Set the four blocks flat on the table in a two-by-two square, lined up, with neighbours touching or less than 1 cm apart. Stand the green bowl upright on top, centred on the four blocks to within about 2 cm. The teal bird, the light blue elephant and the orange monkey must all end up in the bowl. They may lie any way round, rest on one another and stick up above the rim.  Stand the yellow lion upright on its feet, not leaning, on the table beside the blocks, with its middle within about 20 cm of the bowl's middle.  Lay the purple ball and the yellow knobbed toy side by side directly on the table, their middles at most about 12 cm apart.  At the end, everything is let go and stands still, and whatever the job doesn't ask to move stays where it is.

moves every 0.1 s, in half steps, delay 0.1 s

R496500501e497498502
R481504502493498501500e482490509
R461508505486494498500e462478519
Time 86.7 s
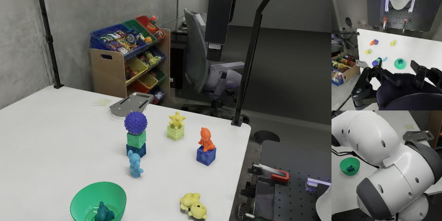C530 R520533356503596529475529408088e636468328

R433512512476492498500e435464533
R405518518466488499500e404452549
R378526532459488499500e372446564
R358538549457490500500e347446576
R342554570456492502500e323454585
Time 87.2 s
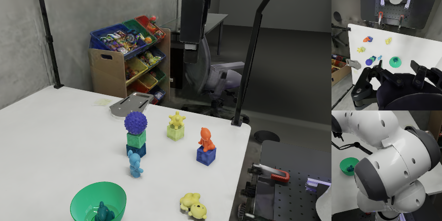C530 R507537361500599513480513403088e624464334

R334574593456494502500e304466594
R331594619461498502500e291484599
R337616645467502503500e285506602
R347638668475504504500e284528600
R365656684482506504500e287550595
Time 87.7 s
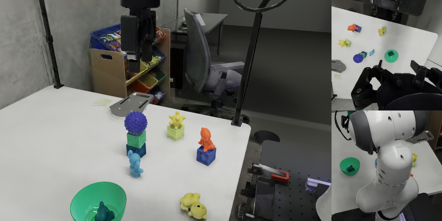C530 R482556384497599490479490403088e595461349

R401614633491502502500e345546568
R418620642497502502500e354558563
R432624654502502503500e363572561
R447640683507504502500e361586563
R466654697512502499500e363598561
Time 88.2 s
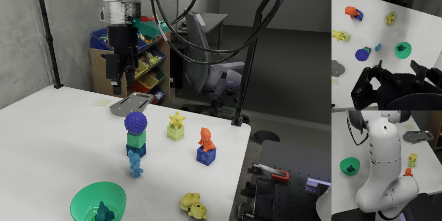C530 R471585416497599488474488404088e565472363

R479652691516500498500e372606557
R486636668518498496500e388604549
R489610643518496496500e410592537
R489580610516494498500e431576526
R485546578512494499500e452556517
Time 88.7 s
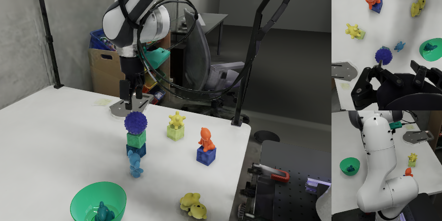C530 R474609444501600497473497404088e549485371

R480520546508496501500e471534508
R477500526505496504500
R478492514
R481492512
R486494511
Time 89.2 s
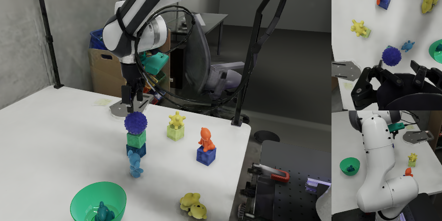C530 R473611447501600499474499404088e546489372

R487494510
R490496510
R492500506
R495502504
R497504502
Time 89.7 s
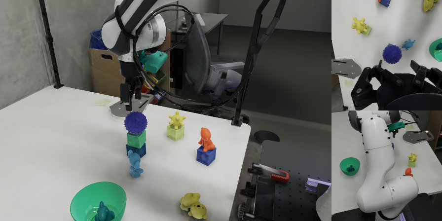C530 R471610448500600500475500403088e546489372

hold
hold
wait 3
R504512502
R505524504
R506544505
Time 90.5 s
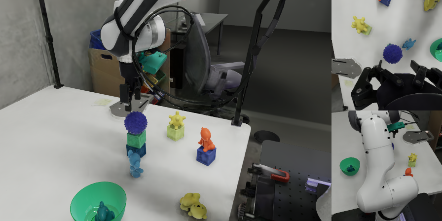C530 R471612448500600500475500403088e544491373

R508558507
R506570505
R504576505
R501570502
R497560500
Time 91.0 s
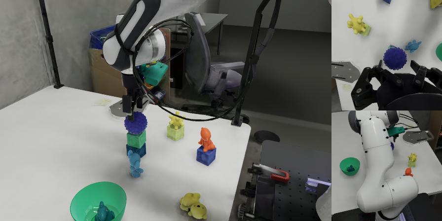C530 R473623449501600501475501403088e541496374

R496548501
R493540501
R491526502
R493514501
R492506499
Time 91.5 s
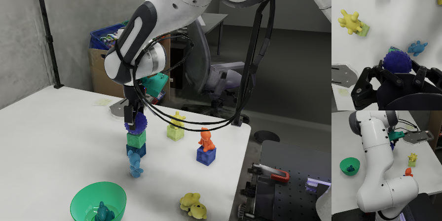C530 R473631449501600501475502403088e539500375

R493502498
R493500498
R495502496
R496500498497500502460
R499500498498500501460
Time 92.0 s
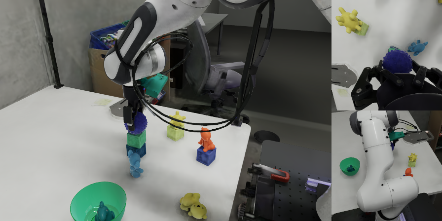C530 R472631449500600500475500403086e539500376

R500498500500500500460
R503500498499500498460
R505502496499500498460
R505502496499500498460
R505502496
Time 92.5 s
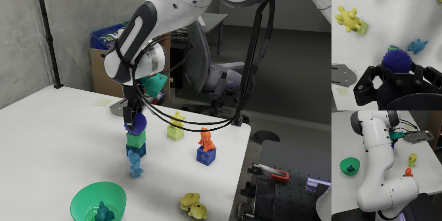C530 R472631449499600500475500403076e540500377

R505502496
R505500496
R505500496
R505484496
R505466496
R505448496
R506434498
R506442498
R509454498
R513470497
